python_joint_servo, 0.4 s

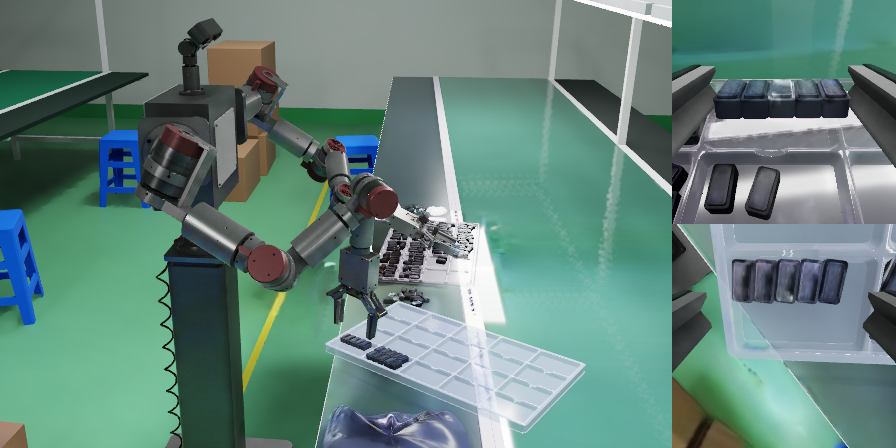R joints 152 -59 -106 -73 47 130 -29, 401 -353 53, -6 4 -100, 83 -56 -7, 81. L joints 33 78 4 -68 11 64 -107, 648 157 67, 91 -10 -41, -11 -99 0, 69. Camera 518 -1835 856, -10 93 -34, 99 11 0
right.servo_j([2.660, -1.030, -1.854, -1.268, 0.828, 2.261, -0.499])
right.gripper.move(0.081)
left.servo_j([0.572, 1.367, 0.069, -1.184, 0.185, 1.115, -1.875])
left.gripper.move(0.069)

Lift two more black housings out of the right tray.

right.servo_j([2.596, -1.036, -1.858, -1.259, 0.808, 2.183, -0.467])
right.gripper.move(0.083)
left.servo_j([0.573, 1.362, 0.070, -1.182, 0.192, 1.113, -1.880])
left.gripper.move(0.064)
